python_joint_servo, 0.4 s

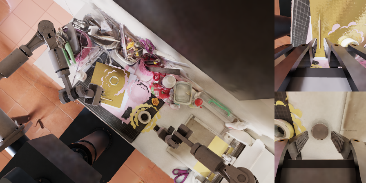R joints 1 63 -25 -103 85 47 90, 322 -267 55, 0 0 -100, 1 -100 0, 60. L joints 16 82 -11 -118 -65 85 127, 264 112 64, 5 -10 -99, 91 40 0, 18. Camera 341 -69 1247, 6 5 -100, 63 -77 0
right.servo_j([0.017, 1.104, -0.443, -1.792, 1.480, 0.812, 1.572])
right.gripper.move(0.060)
left.servo_j([0.276, 1.423, -0.192, -2.061, -1.135, 1.476, 2.212])
left.gripper.move(0.018)

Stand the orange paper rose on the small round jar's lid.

left.servo_j([0.272, 1.429, -0.233, -2.063, -1.164, 1.507, 2.219])
left.gripper.move(0.020)
